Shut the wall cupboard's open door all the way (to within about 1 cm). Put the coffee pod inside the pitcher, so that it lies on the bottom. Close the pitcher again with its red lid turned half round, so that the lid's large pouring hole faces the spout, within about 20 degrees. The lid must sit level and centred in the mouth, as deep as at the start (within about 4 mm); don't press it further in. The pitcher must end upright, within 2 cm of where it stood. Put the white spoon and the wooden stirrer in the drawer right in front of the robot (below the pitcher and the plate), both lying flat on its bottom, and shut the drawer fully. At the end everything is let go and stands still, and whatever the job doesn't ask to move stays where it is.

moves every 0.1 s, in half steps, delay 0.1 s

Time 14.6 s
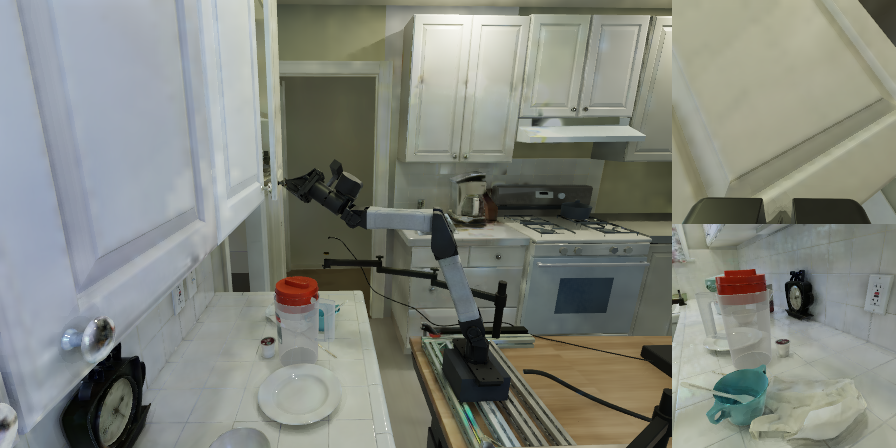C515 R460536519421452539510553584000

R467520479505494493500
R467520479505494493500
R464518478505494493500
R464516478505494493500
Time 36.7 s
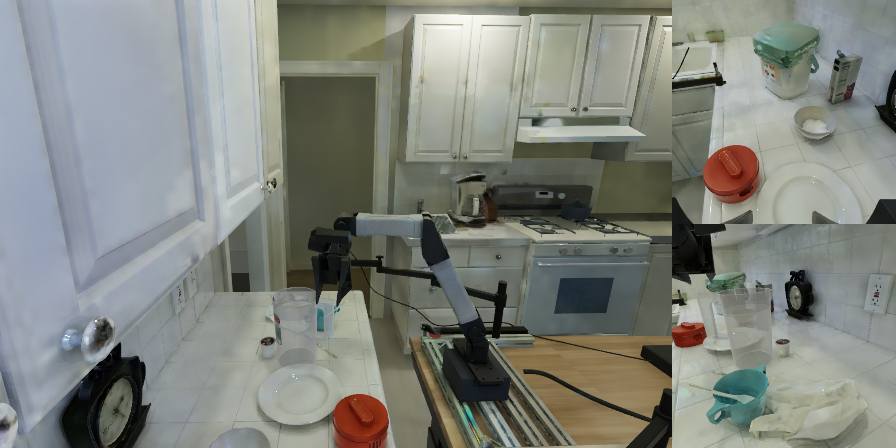C515 R494605457473533409405505530052

R466434556481516519500
R463440555481516519500
R459440564481518519500
R466448551482514518500
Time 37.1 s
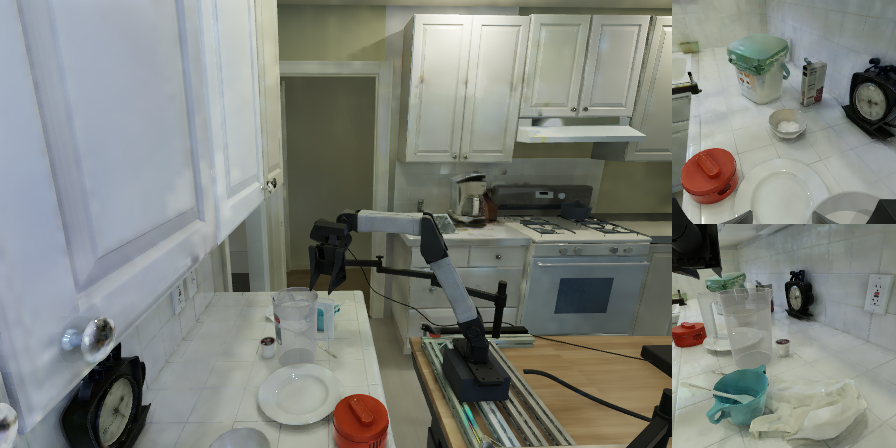C515 R489602467461528412409503541052

R468452559482516514500
R468458561481516512500
R473458557481514512500
R472458564481514512500
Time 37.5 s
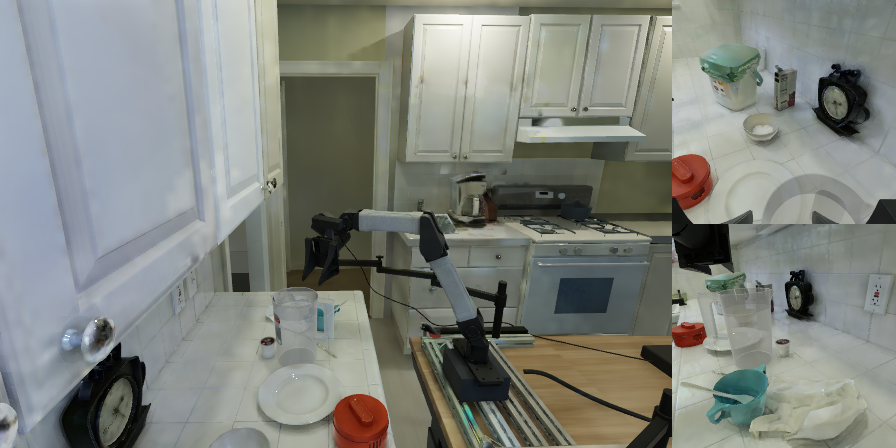C515 R483600478450523416414501552052

R473456566482514514500
R473452566482514514500
R476458566481514512500
R472466568483516511500
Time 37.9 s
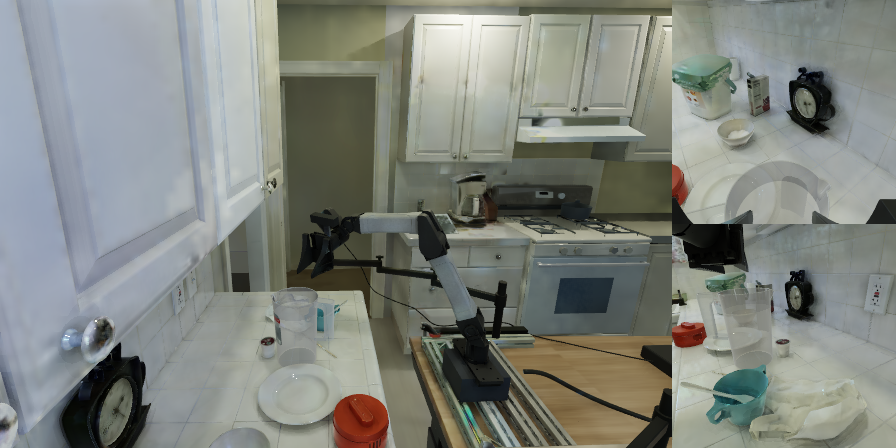C515 R477599490439517422422504562052

R469474570484516508500
R477478548488510506500
R469508541491506500500
R462542535492506493500
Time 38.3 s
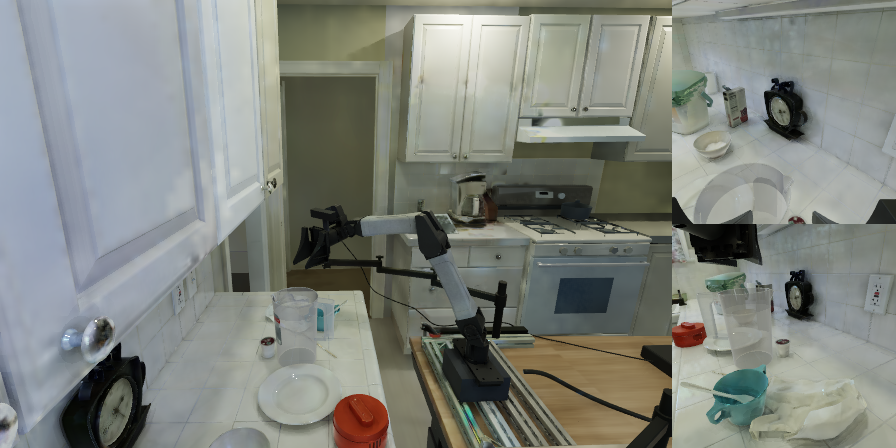C515 R473596500431511428428505570052

R453568540491506487500
R465552532493506490500
R465544520495502491500
R464536509499496494500
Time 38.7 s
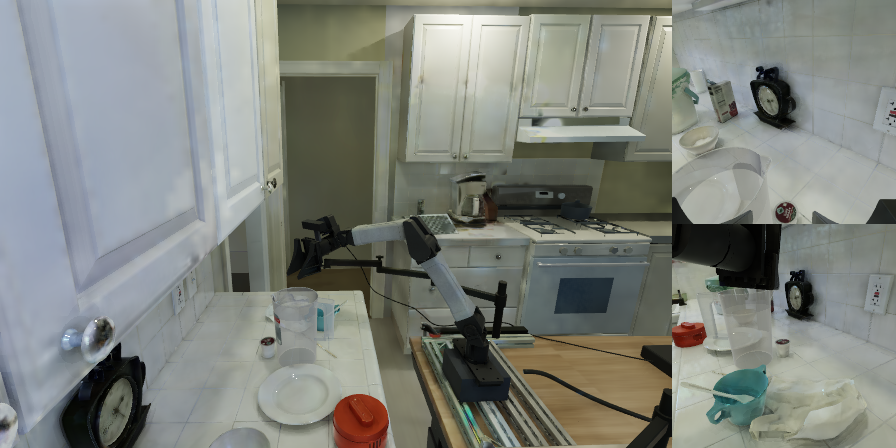C515 R467608505429514431432514572052

R457546504501494493500
R473542500500494491500
R475560486496490488500
R470566482496488488500
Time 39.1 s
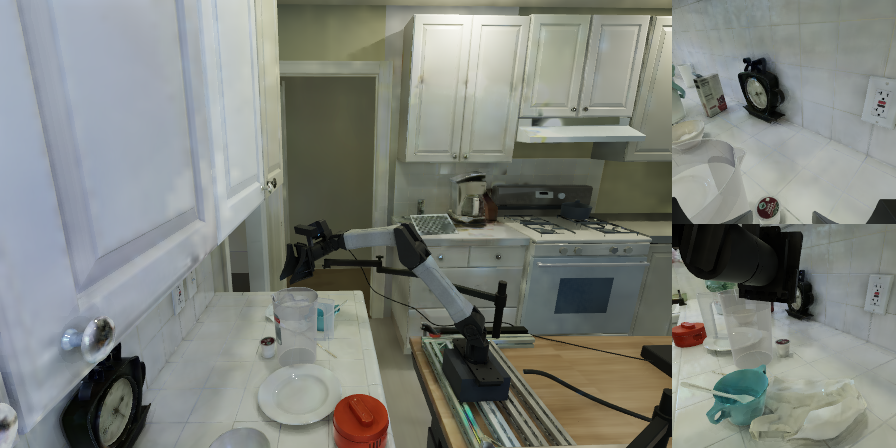C515 R460614508428517432434514573052

R464566483498488492500
R469578475495484496500
R480582470492480497500
R484578468490478503500
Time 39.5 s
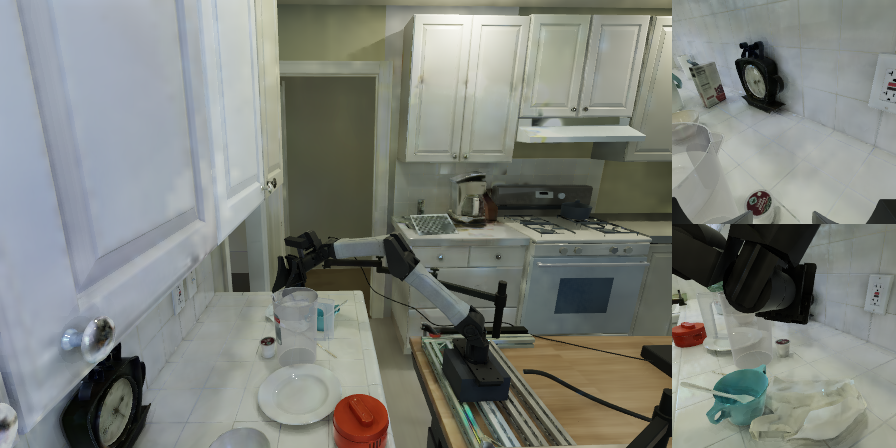C515 R454626506431519430431516571052

R489572465488474508500
R494558462488472515500
R497540463488472520500
R499528467490472521500
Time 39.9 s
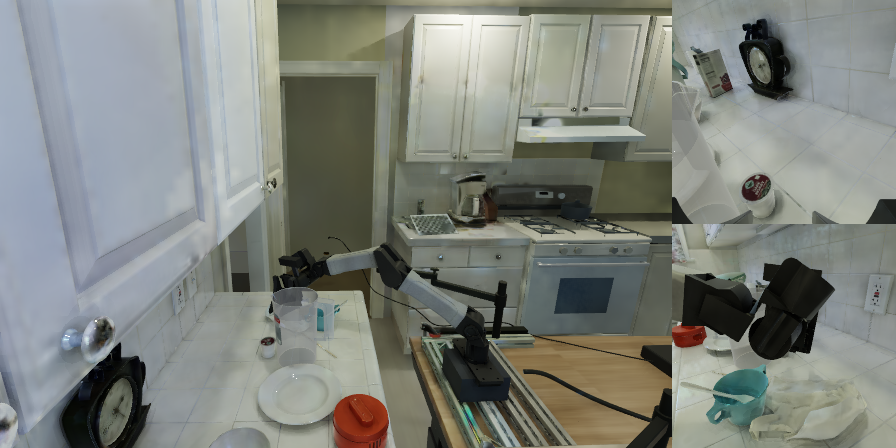C515 R452640503436517425427520566052

R503522471490476516500
R507526474489478510500
R508520476491480509500
R509518478490482507500
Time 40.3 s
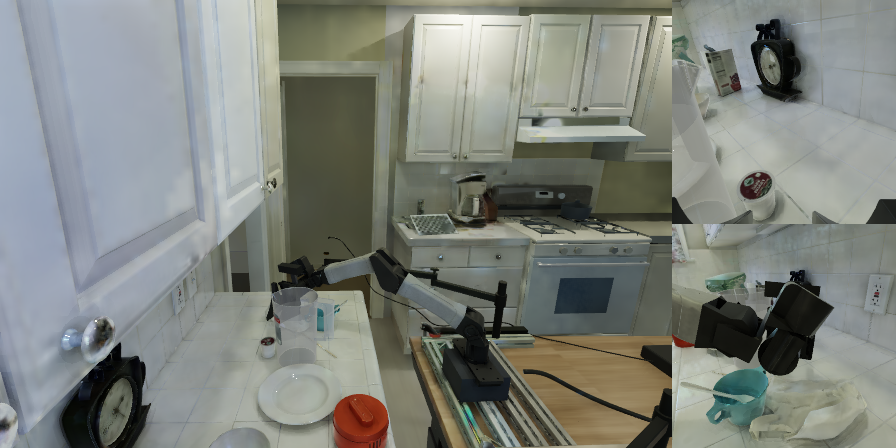C515 R451645500440512421423517561052

R509518478489482505500
R509520478491484505500
R513526477490484503500
R513528477489484501500
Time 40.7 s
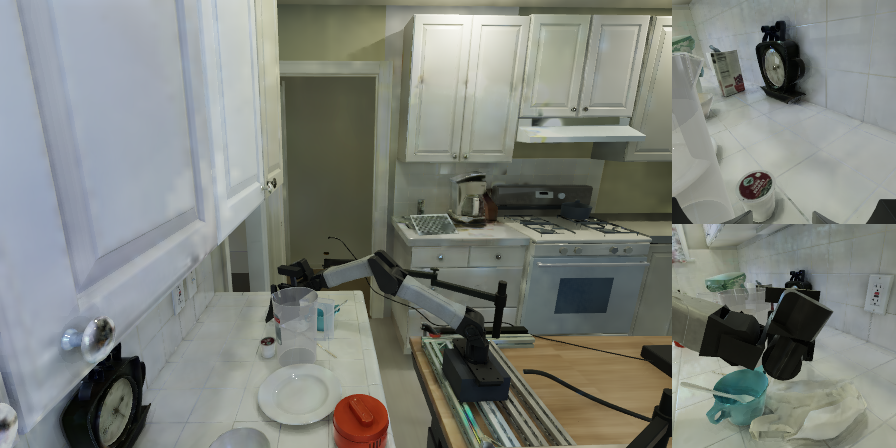C515 R450646499442510419421515559052

R516528478491484500500
R514524479491484500500
R515518481493486499500
R514512484493486499500
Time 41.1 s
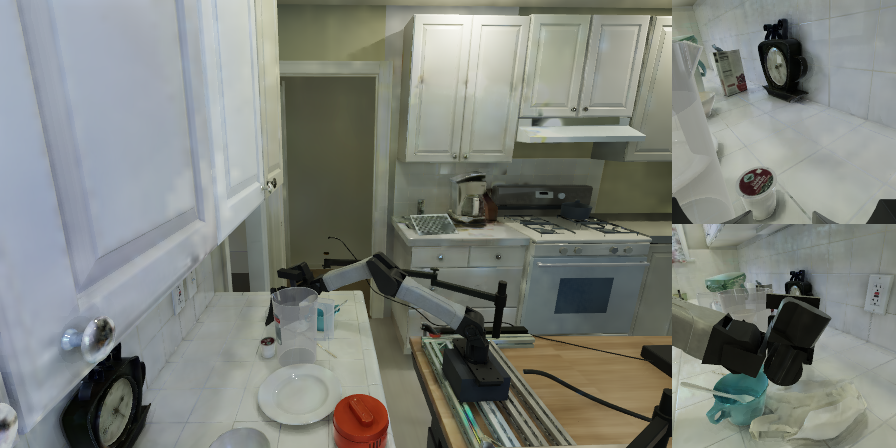C515 R450649499443509418420516558052

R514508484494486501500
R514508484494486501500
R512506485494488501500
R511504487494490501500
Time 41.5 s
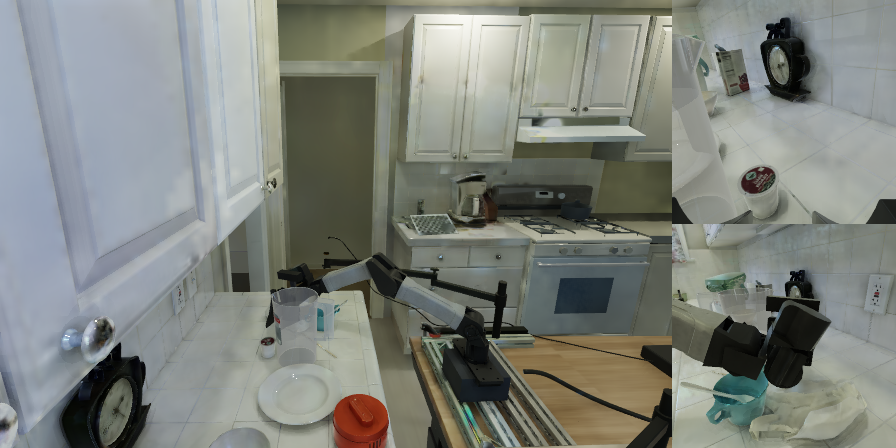C515 R451650498444508417419516556052

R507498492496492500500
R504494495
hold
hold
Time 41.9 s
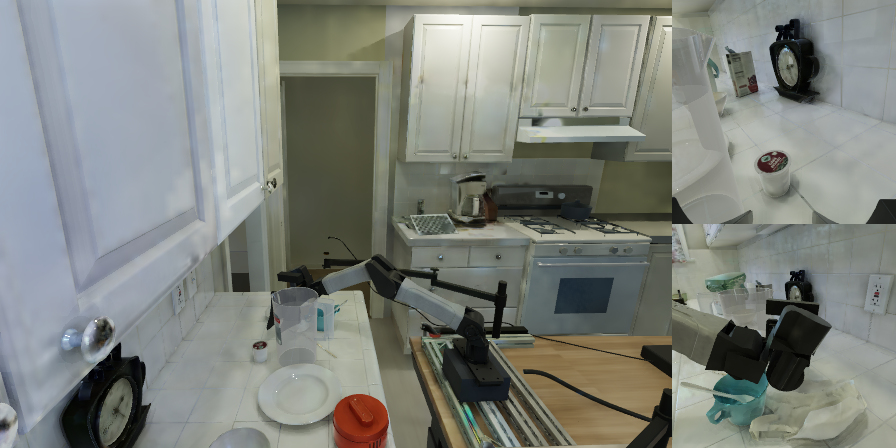C515 R452650497448506415417517552052

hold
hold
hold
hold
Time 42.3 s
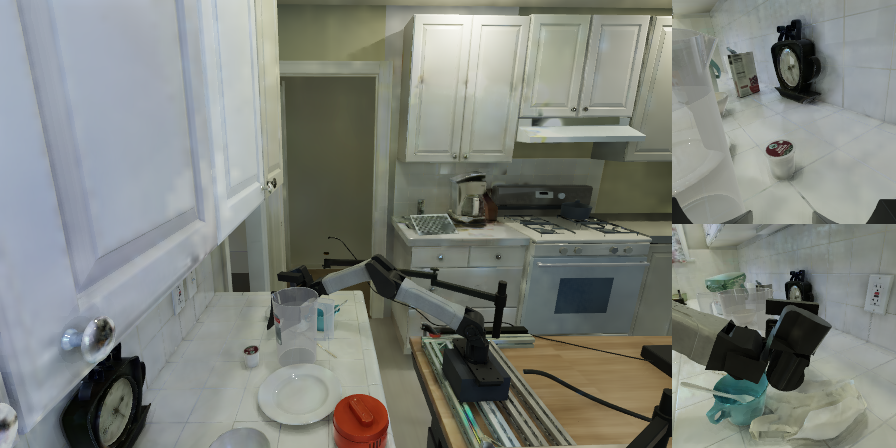C515 R452650496448506415416517552052

R483476506501510502500
R467454510501518506500
R449428515502528508500
R438408516501536511500
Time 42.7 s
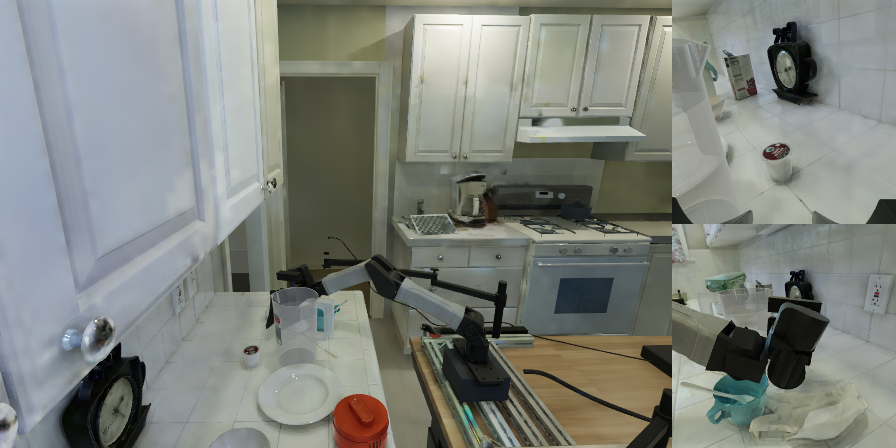C515 R450649497446505416418519554052

R439382520504542512500
R441358526508546512500
R451330532510548511500
R468344530511538512500
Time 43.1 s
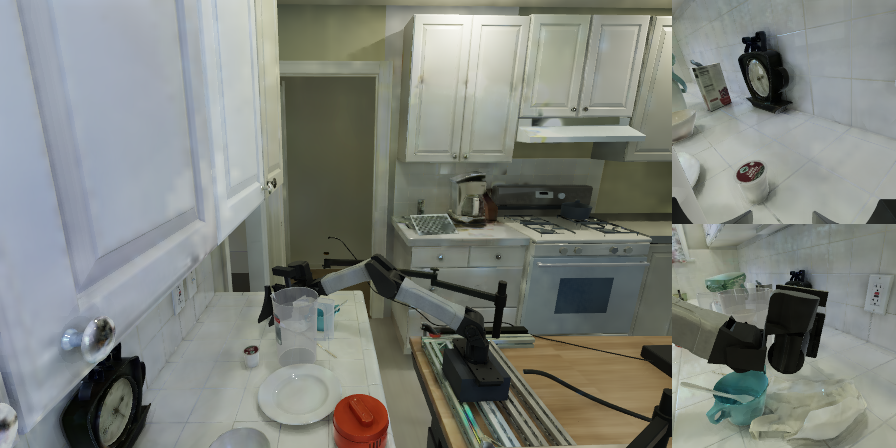C515 R443643498434507426428520566052

R476336532510538511500
R478338536511542508500
R477334539511550503500
R483362529510540506505
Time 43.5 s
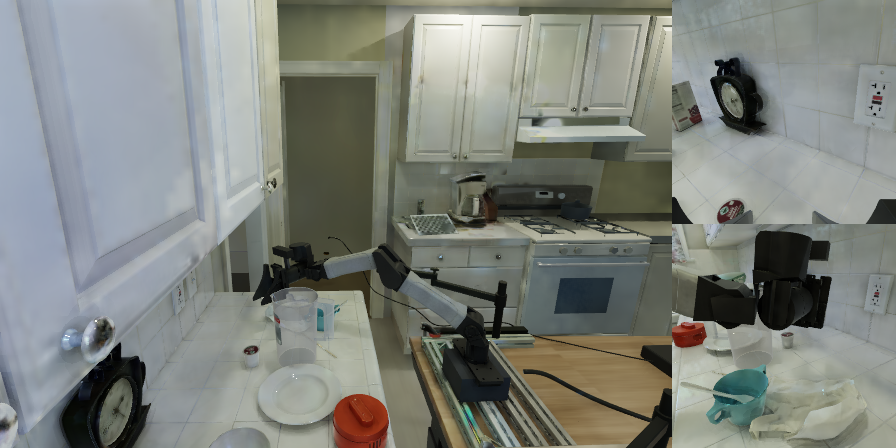C515 R438626502422509438440515578052

R485354514512544510505
R488354506512548514500
R489368488511556512500
R493388470510560511500
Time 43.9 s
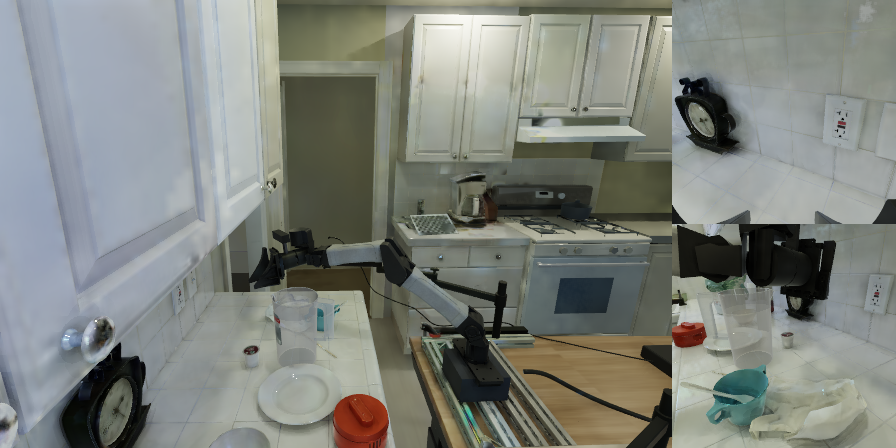C515 R435612503412510454455511589056

R499418454507560510500
R499440449505562509500
R502452452505564509500
R504452460503566510500
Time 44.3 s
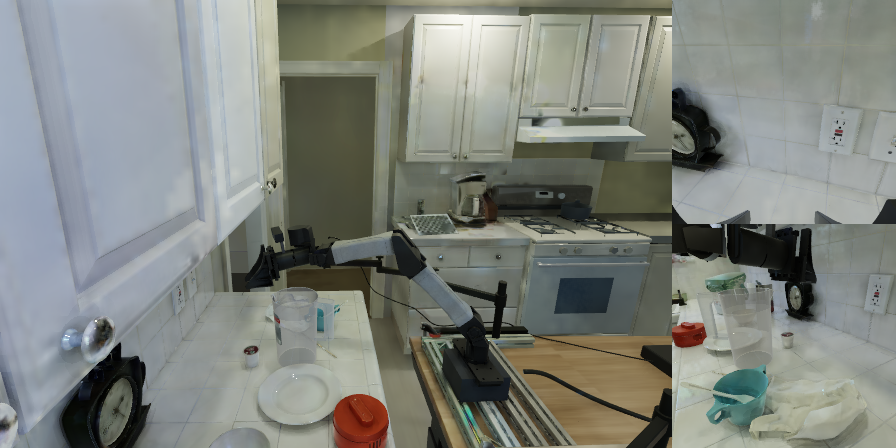C515 R433609490404515475476508597056

R511444469502568513500
R516434474504568516500
R519426481503566519500
R521426485501566520500
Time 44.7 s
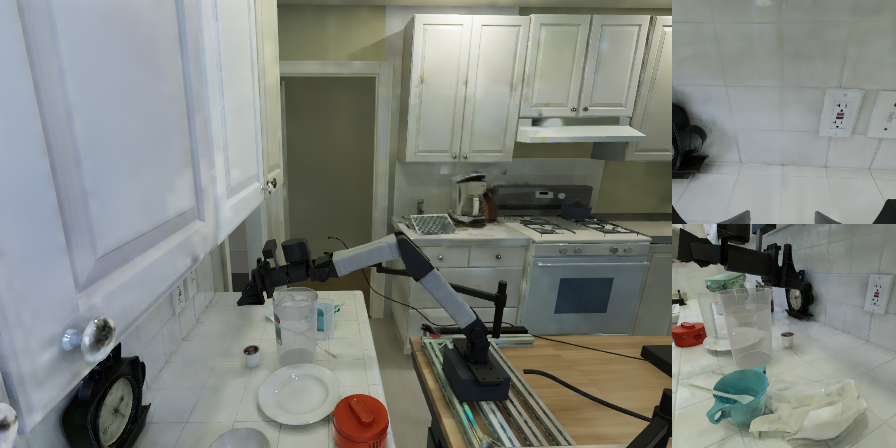C515 R432613476402520500500504600056

R526430489501566520500
R528436493500566518500
R528440493500566518500
R524446490498566519500
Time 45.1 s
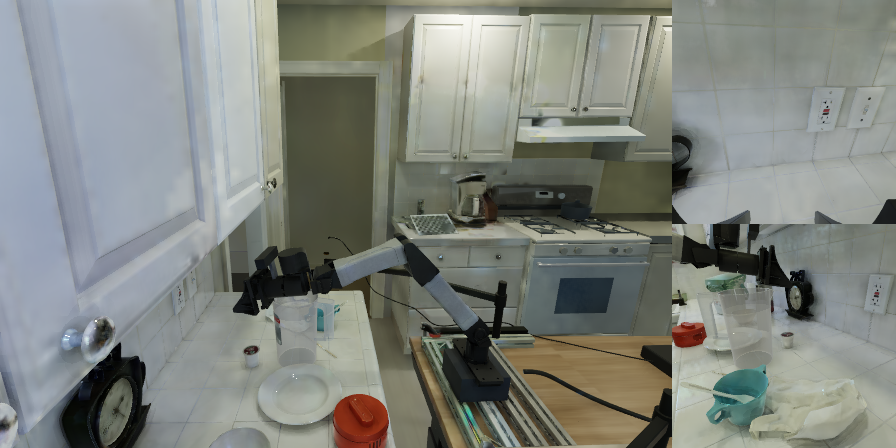C515 R434611467405517524524499597056

R520474492498564514500
R520516490501564506500
R520568494503560496500
R520596499504556494500
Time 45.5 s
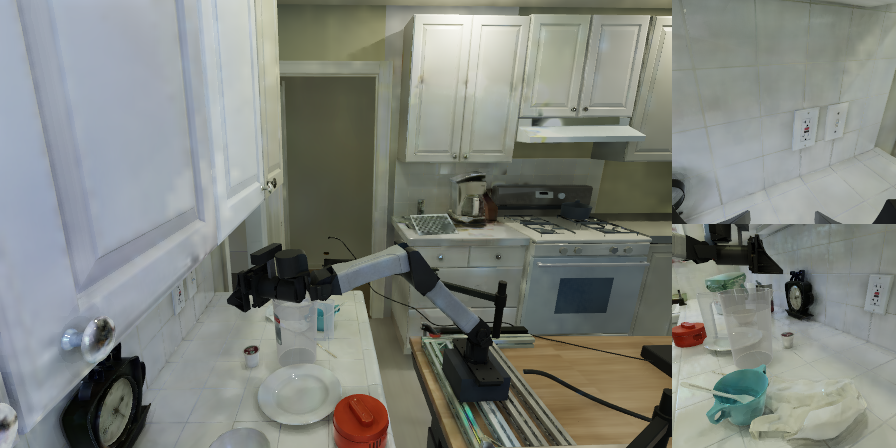C515 R435604459412507547547503588056

R522582511503544492500
R519574519504538494500
R518562522502534499500
R514556518502532504500
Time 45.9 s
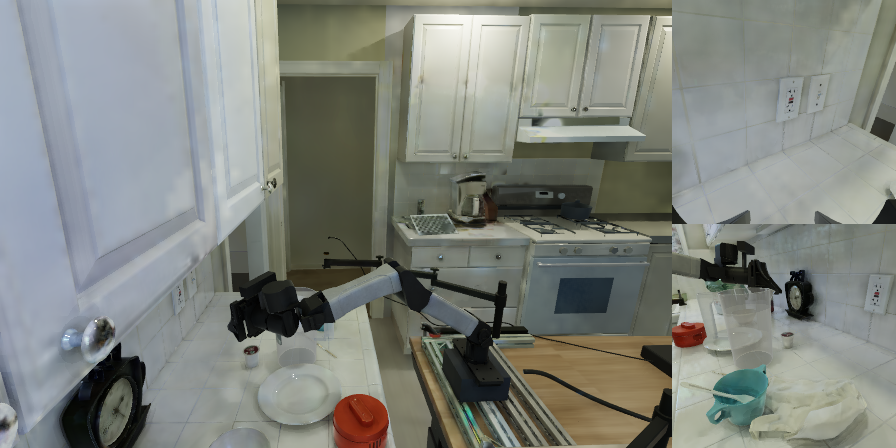C515 R436620457422511561561496579056

R516568519502532504500
R516578514502530504500
R517574511500528504500
R519562515498526510500
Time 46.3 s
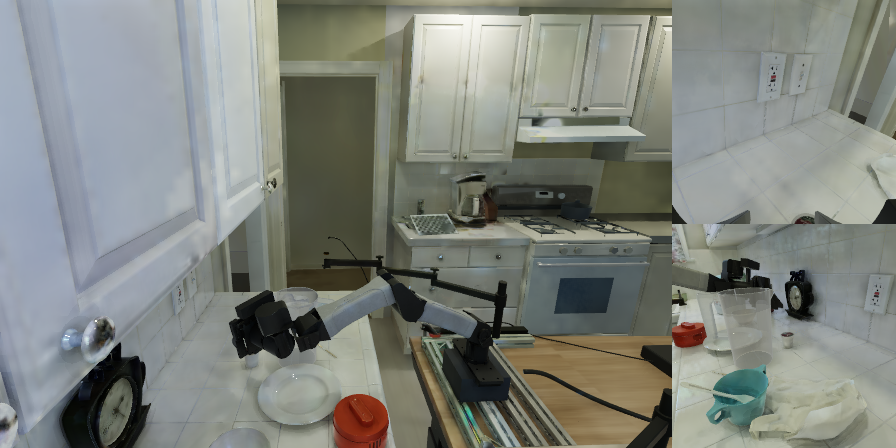C515 R438633459430512571570490571056

R519546519497526513500
R517532520496524513500
R516532519497520513500
R513532516497518511500
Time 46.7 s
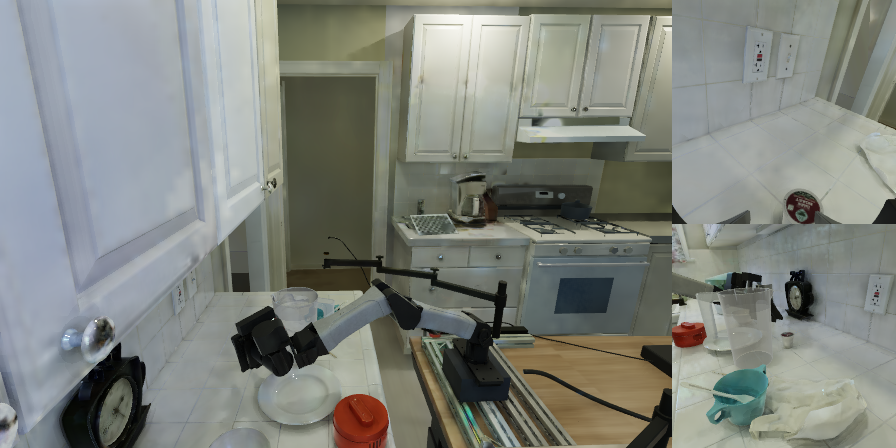C515 R440642460437512577576489564056

R512528514498516510500
R512524514498514510500
R509520513498512510500
R508516512498512510500
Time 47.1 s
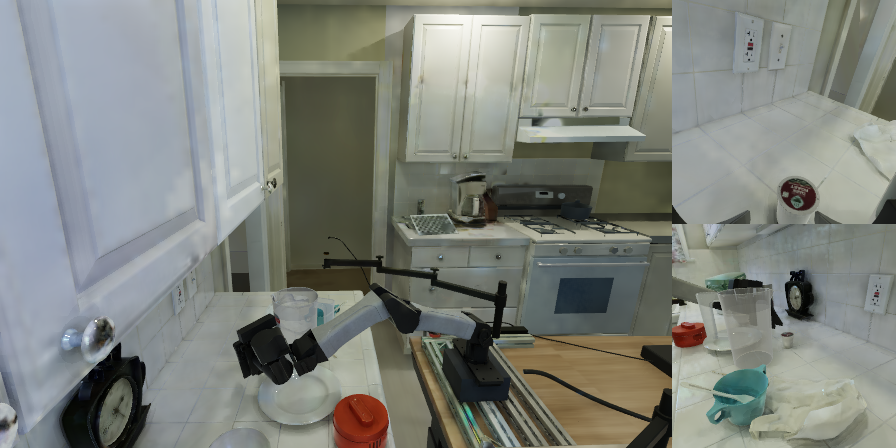C515 R441647461440511579578488561056

R508518512497512508500
R511524512497510508500
R508520512499510507500
R508510512499508507500
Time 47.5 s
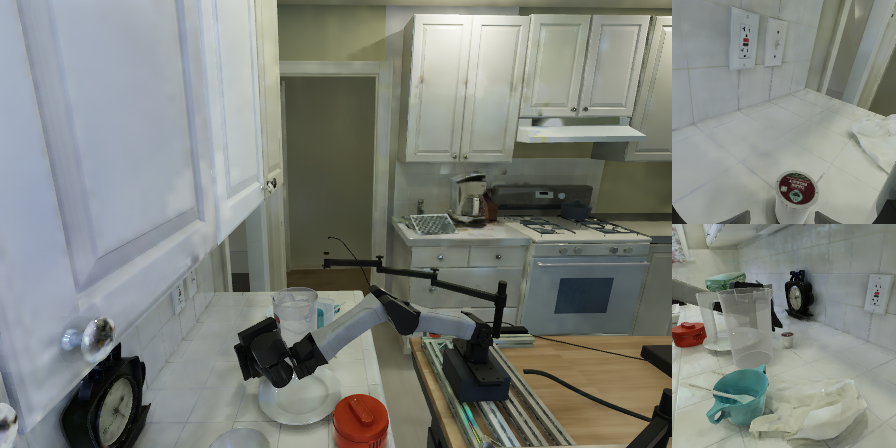C515 R442649462441511580580489560056

R508510512499508507500
R507510510499508507500
R508510512498508505500
R507510510498508505500
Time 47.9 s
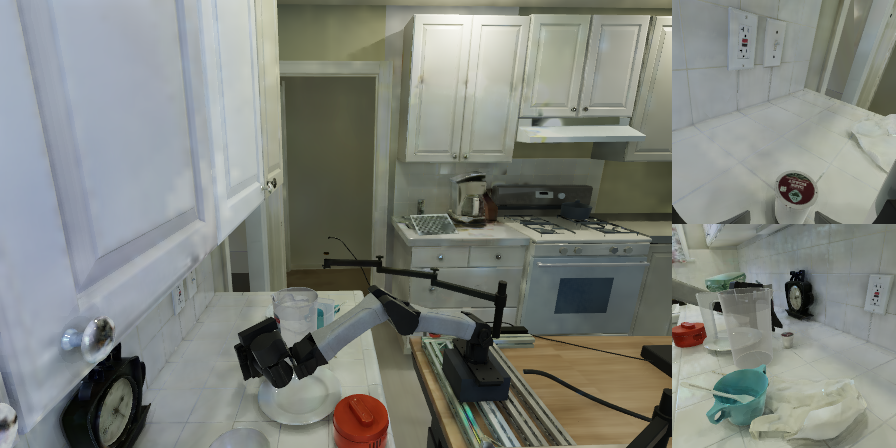C515 R442649462442511581580490559056

R507512510500506504500
R506512508
R503510505
hold
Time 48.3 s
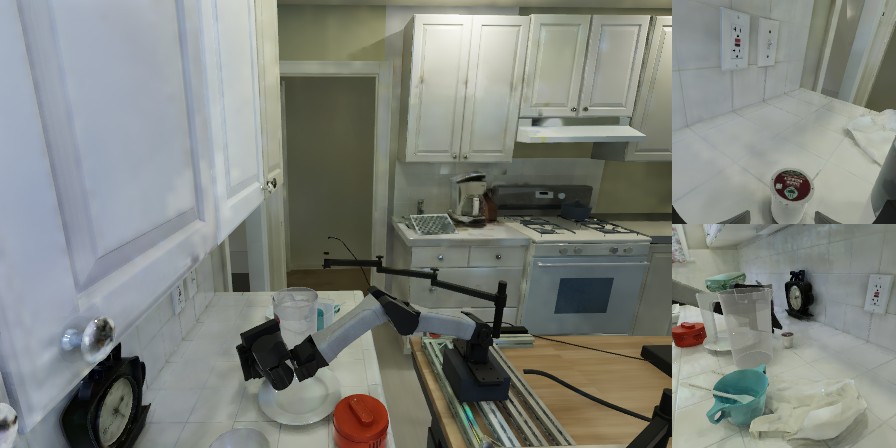C515 R443650463444510582582492557056

R498496501
R498492501
R497494499
R499494498
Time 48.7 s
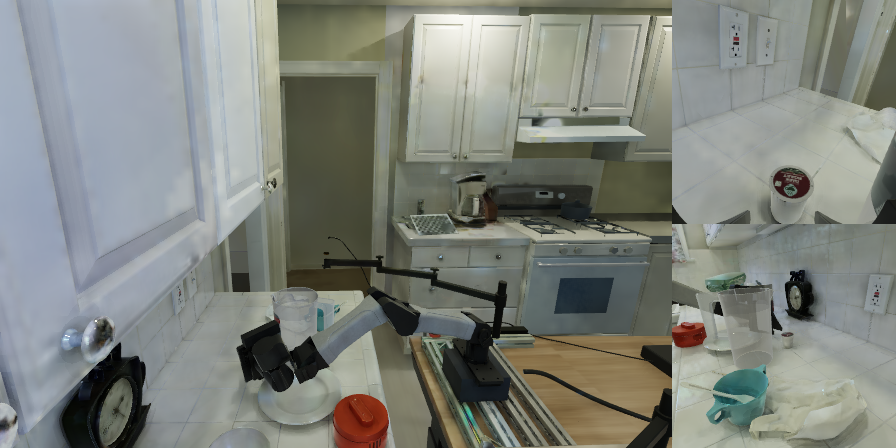C515 R443651463444509582582492557056

R499496498
R500494500
R498496501
R498494501
R499496498
R497508511499504503500
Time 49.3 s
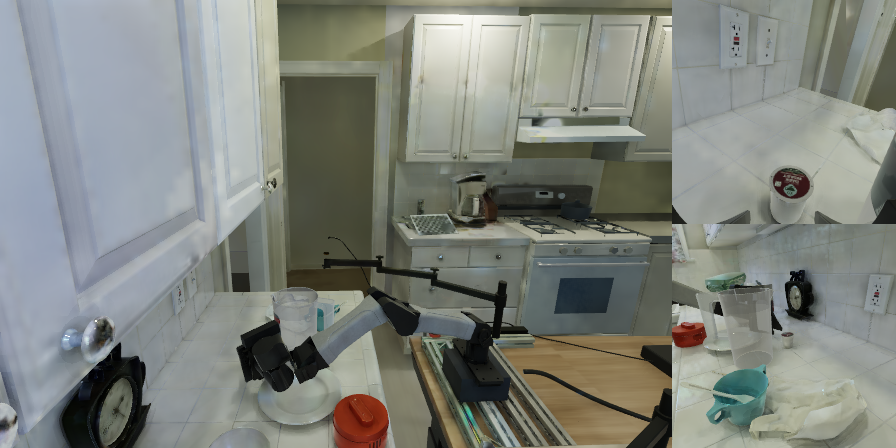C515 R443651463444509582582491557056

R494522523499506503500
R489530535501506502500
R485534546501508502500
R479524551500506500500
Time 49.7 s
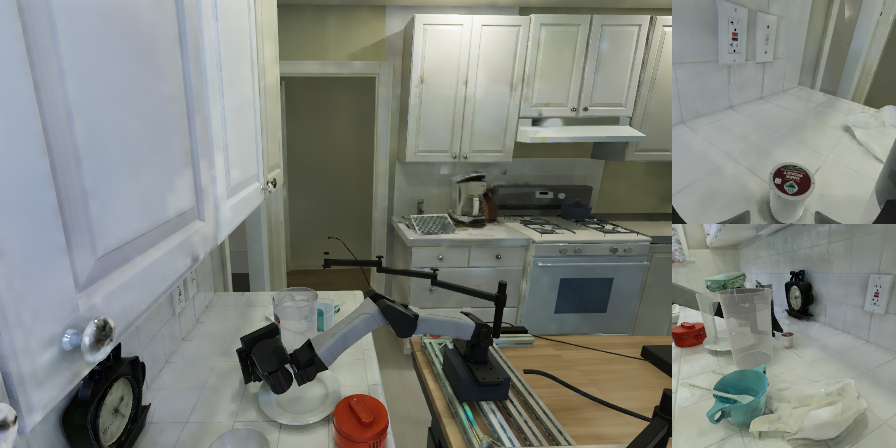C515 R443654464445509583582491556056

R475510549
R473498543
R474496536499498503500
R480500522
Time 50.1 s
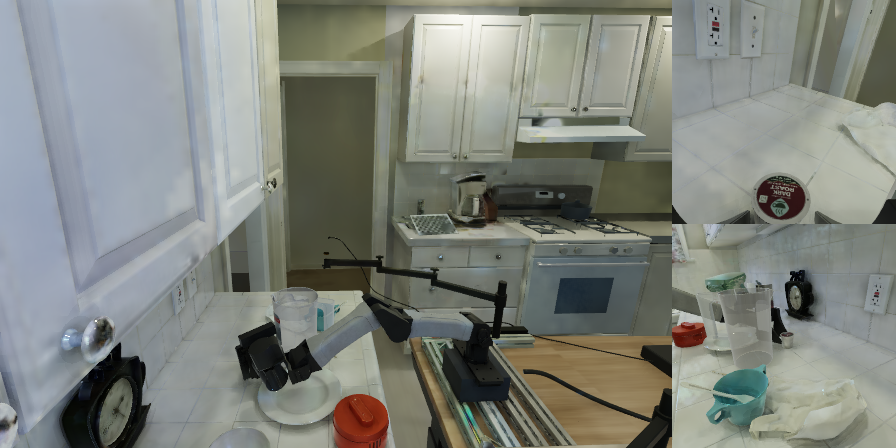C515 R440656473449509585585491552056

R485506510
R487506502
R489504497
R489502497497496504495
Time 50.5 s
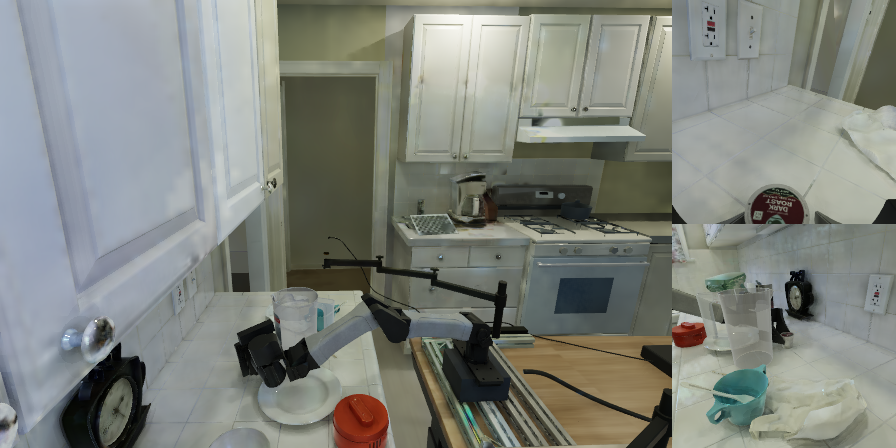C515 R439656475449508586585490552056

R489500497497496504495
R490500498497496504495
R493502499498498501495
R496502500498498501495
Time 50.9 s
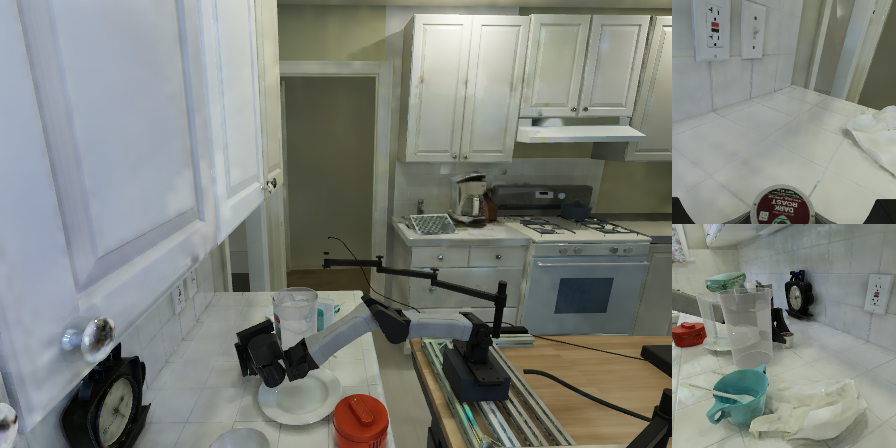C515 R438656474448509585584491553047

R498502501500500500495
R502502504499500498495
R502502504499502498495
R504502503499502498495
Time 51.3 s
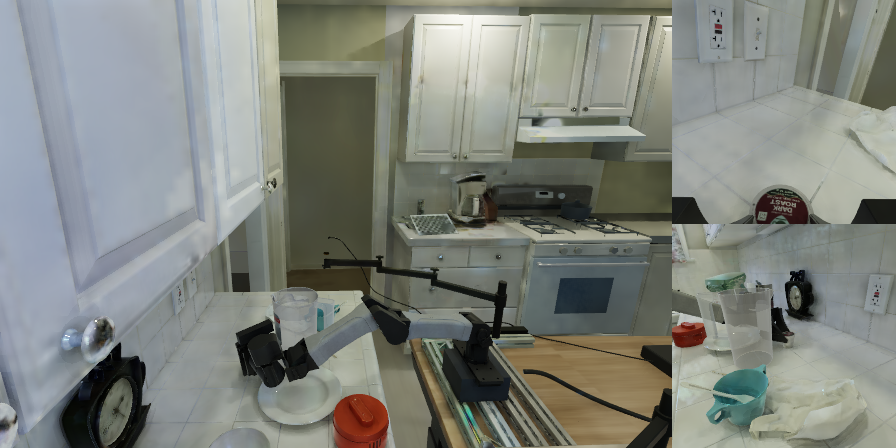C515 R438656474447509584584492554040

R504502503501502497495
R504504503501502497495
R502484490504492498507
R499462476505484497500
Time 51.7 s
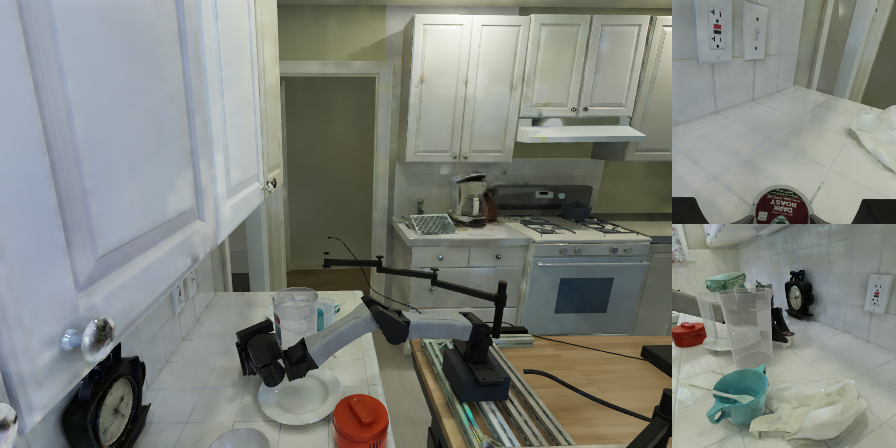C515 R437656474447509584584493554040

R501438459503476496500
R503412445498470496500
R503380431490464498500
R502346416482458505500
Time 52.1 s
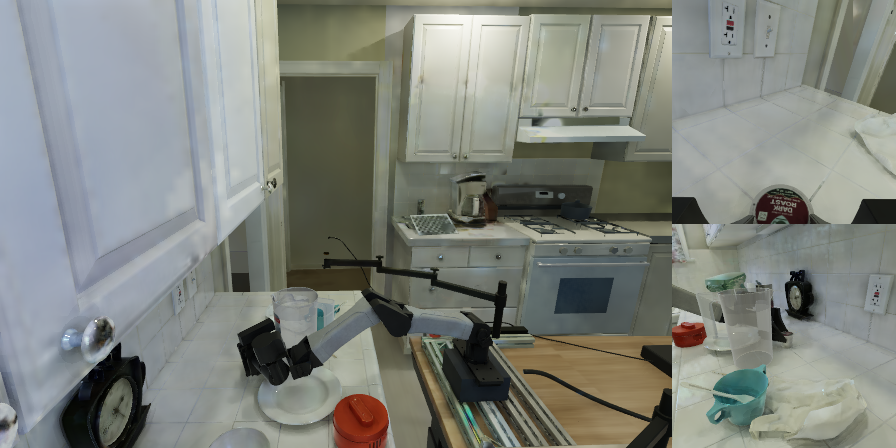C515 R439656473441511580579488560040

R499354428482468509500
R508342437481466507500
R520348447479462499500
R542356467481456485500
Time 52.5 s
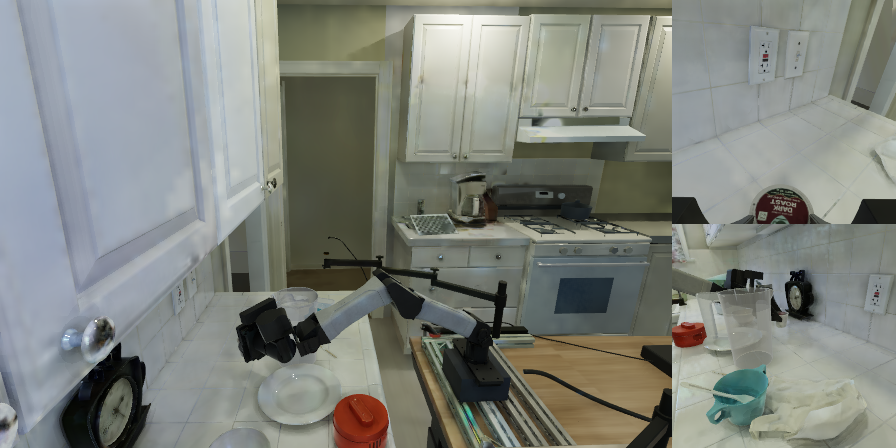C515 R438638464429517568568494573040

R553350480481452481500
R563346490480452479500
R566348506479454477500
R573372514482454473500
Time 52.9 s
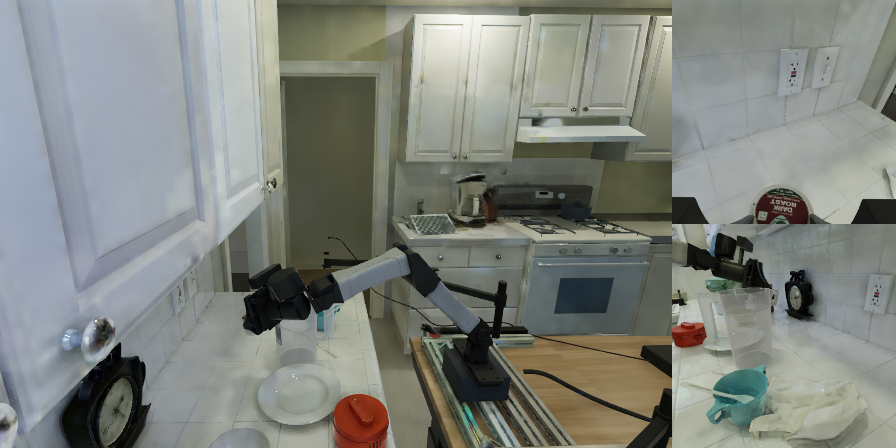C515 R443618460418529549550496586040

R576390513482454469500
R581410513484454468500
R583422513486454469500
R591444520488456468500
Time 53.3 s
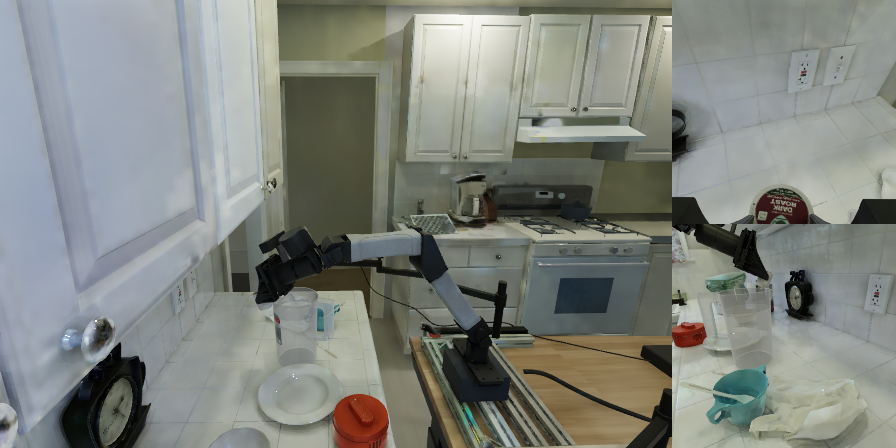C515 R451606466416545530534500594040

R589456524492460471500
R574462513494468480500
R564462507496472484500
R559458501496474488500
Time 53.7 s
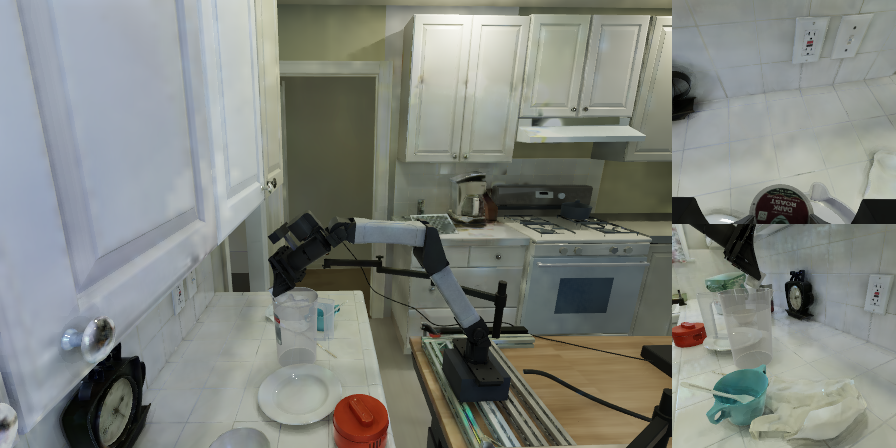C515 R459606473422561517522501598040

R555452501497476490500
R547448500497478495500
R541444506500482500500
R536448509501484502500
